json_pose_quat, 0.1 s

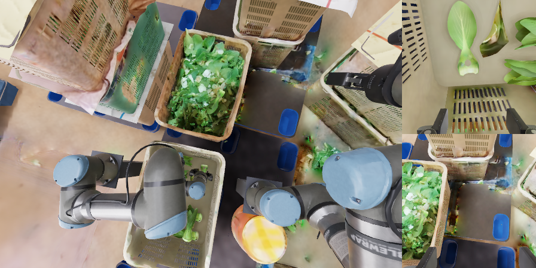R 369 -446 1077, 48 1 -88, -1 -100 -2, 88. L 57 -79 358, 25 3 -97, 7 100 5, 66. Camera 99 -133 1533, 17 8 -98, 16 -99 -6
{"right": {"position": [0.369, -0.446, 1.077], "rotation": [0.008, -0.969, 0.005, -0.245], "gripper": 0.088}, "left": {"position": [0.057, -0.079, 0.358], "rotation": [0.127, 0.035, 0.991, 0.020], "gripper": 0.066}}

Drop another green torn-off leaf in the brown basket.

{"left": {"position": [0.019, -0.080, 0.286], "rotation": [0.094, -0.008, 0.996, 0.005]}}
